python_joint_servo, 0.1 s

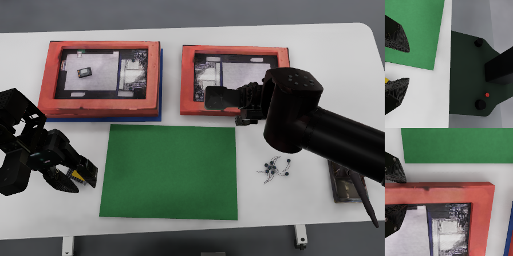R joints -69 -34 91 -85 -10 46 35, 572 -144 23, 35 13 -93, 94 -2 35, 35. L joints -50 44 -58 -60 -5 -78 -86, 348 226 71, -33 -37 -87, -16 93 -34, 43. Camera 161 -5 859, 39 -2 -92, -1 -100 2
right.servo_j([-1.200, -0.589, 1.583, -1.477, -0.177, 0.797, 0.608])
right.gripper.move(0.035)
left.servo_j([-0.871, 0.775, -1.011, -1.042, -0.090, -1.364, -1.497])
left.gripper.move(0.043)

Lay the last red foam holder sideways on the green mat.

right.servo_j([-1.216, -0.609, 1.583, -1.518, -0.176, 0.812, 0.622])
right.gripper.move(0.000)
left.servo_j([-0.872, 0.775, -1.011, -1.041, -0.090, -1.365, -1.497])
